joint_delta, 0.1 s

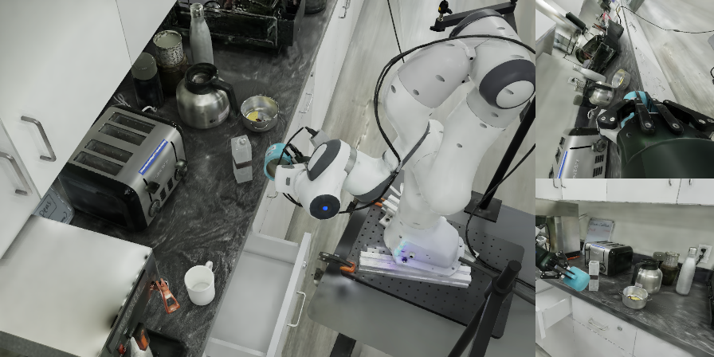R joints 33 -21 1 -168 -75 116 17, 361 -3 137, 51 -72 -46, -68 -2 -73, 15. Camera -20 952 1315, 27 -56 -78, -90 -44 0

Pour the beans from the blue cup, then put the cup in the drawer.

R573507523547700547474485
